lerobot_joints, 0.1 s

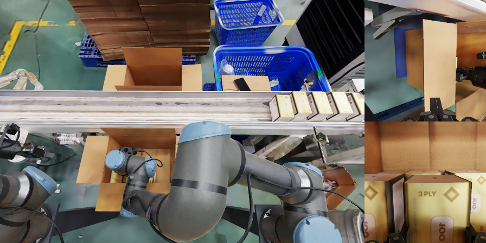R joints -9 -147 -91 -31 92 81, 232 164 -188, 0 0 -100, 0 -100 0, 62. L joints -33 -89 -145 -73 70 64, 271 478 29, 0 -67 -74, 0 -74 67, 0. Camera 99 -99 802, 40 0 -92, 1 -100 0
{"right_j1.pos": -8.9, "right_j2.pos": -147.1, "right_j3.pos": -90.9, "right_j4.pos": -31.2, "right_j5.pos": 91.6, "right_j6.pos": 80.8, "right_grip.pos": 70, "left_j1.pos": -32.8, "left_j2.pos": -88.5, "left_j3.pos": -145.4, "left_j4.pos": -72.9, "left_j5.pos": 70.2, "left_j6.pos": 63.9, "left_grip.pos": 0}

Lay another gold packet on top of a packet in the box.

{"right_j1.pos": -8.9, "right_j2.pos": -147.1, "right_j3.pos": -90.9, "right_j4.pos": -31.1, "right_j5.pos": 91.6, "right_j6.pos": 80.8, "right_grip.pos": 85, "left_j1.pos": -32.8, "left_j2.pos": -88.5, "left_j3.pos": -145.4, "left_j4.pos": -72.9, "left_j5.pos": 70.2, "left_j6.pos": 63.9, "left_grip.pos": 0}
